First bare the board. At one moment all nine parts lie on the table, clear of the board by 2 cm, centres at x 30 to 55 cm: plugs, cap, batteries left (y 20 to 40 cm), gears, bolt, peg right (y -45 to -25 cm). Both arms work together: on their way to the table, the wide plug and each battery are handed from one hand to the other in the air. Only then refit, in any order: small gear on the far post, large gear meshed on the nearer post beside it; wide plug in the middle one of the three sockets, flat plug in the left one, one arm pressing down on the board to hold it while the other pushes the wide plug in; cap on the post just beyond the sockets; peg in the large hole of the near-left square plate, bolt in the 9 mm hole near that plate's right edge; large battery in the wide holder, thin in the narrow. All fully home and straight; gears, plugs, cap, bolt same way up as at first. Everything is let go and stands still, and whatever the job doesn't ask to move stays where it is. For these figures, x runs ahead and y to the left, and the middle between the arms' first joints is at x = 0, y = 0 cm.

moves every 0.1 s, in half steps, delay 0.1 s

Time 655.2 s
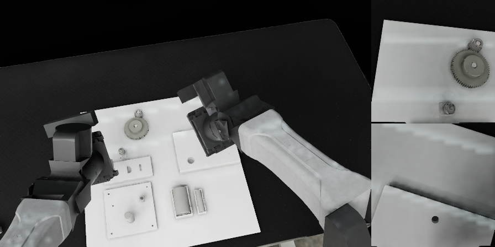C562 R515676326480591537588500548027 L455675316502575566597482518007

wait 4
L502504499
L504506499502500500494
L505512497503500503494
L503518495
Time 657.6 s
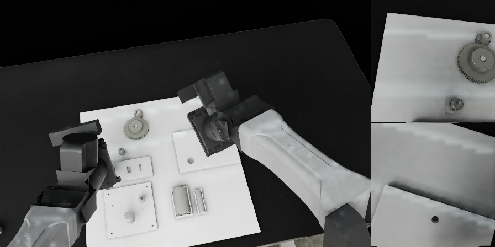C562 R515676326480591537588500548027 L454680314499574568597485519007

hold
L500500500
L500502500
L500506498
L500508498498500500494
L500508498
L500510498496500499494
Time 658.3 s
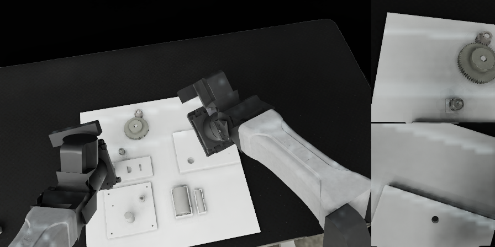C562 R515676326480591537588500548027 L454681314499573568597484519007

L500510498
L500508498
L500508500
L500506500
L500504500
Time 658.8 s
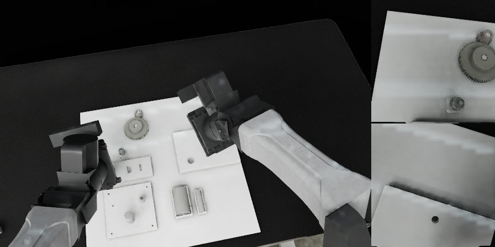C562 R515676326480591537588500548027 L454681314498574568597484519007

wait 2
L500504500
L500508500496502499494
L498508500
L496508501498500501494
L494508500
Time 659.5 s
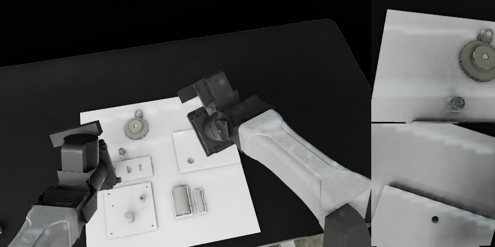C562 R515676326480591537588500548027 L454682314498574567597484519007

L491508502
L491508504498498500494
L490508506
L492510506
L492510506
L492512506
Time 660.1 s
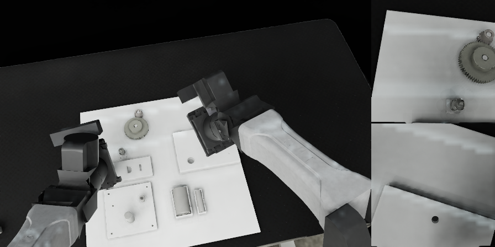C562 R515676326480591537588500548027 L454682315498574567597484519007

L492512506
L492514506
L492516506496498501494
L493516504
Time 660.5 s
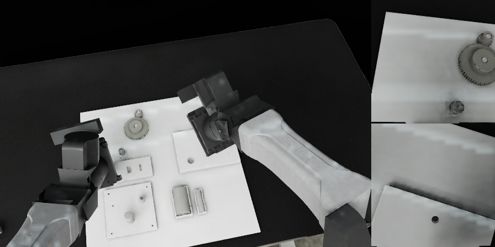C562 R515676326480591537588500548027 L455682316498574567597484519007

L491514502
L492514498
L492514498
L492514498
L492514498
L492514498
L492514498
L492514498
L492514498
L498494501502500500494
L500474506506500500494
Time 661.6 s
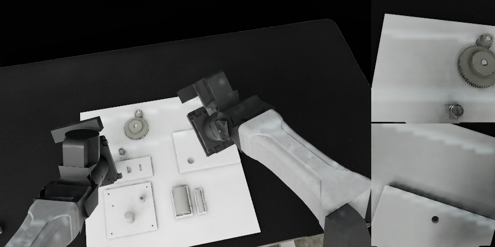C562 R515676326480591537588500548027 L455682316498574567597484519007

L500466506508500500494
L500456508513500499494
L500456508513500499494
L500458508511500499494
L500458508511500499494
L500458508511500499494
L500458508511500499494
L500458508511500499494
L499460510513500499494
L500468508510500501494
L499482506
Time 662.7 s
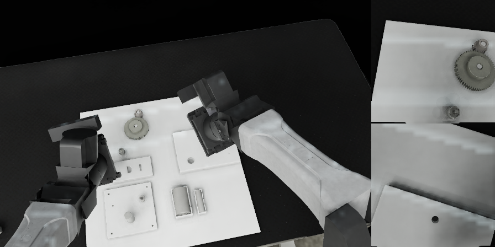C562 R515676326480591537588500548027 L455678317499572569597484519007

L499496504
hold
hold
hold
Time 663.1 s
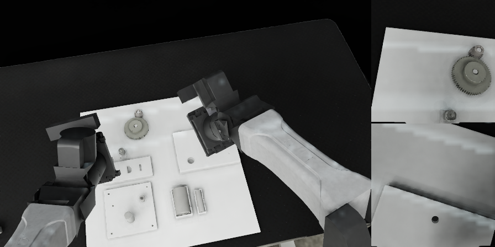C562 R515676326480591537588500548027 L455676317499571571597483519007

hold
L500490500502500499494
L500476502506500500494
L504472501508500500494
L505470497508500500494
L505498487
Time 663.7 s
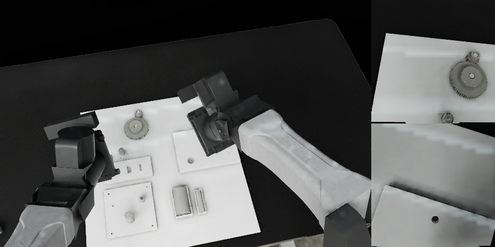C562 R515676326480591537588500548027 L455673318499568573597482518007

L504526478
L502550469491500502494
L503558466487500503494
L500546477489500503494
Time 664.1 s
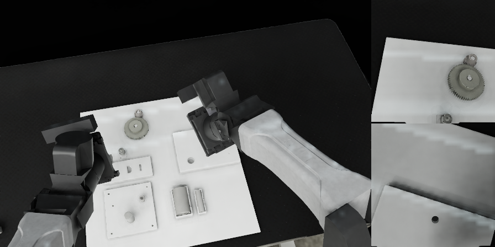C562 R515676326480591537588500548027 L455673317499566575597481518007

L497544481489498503494
L498542483489498503494
L498546483487498503494
L498544483487500503494
L498544483487500503494
L498544483489500503494
L498544483489500501494
L499544481487500501494
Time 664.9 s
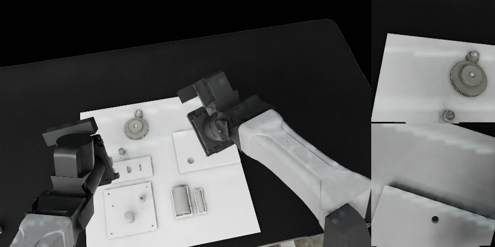C562 R515676326480591537588500548027 L454675317499567575597482518007

L498538483489500501494
L499522489493500502494
L500510494
hold
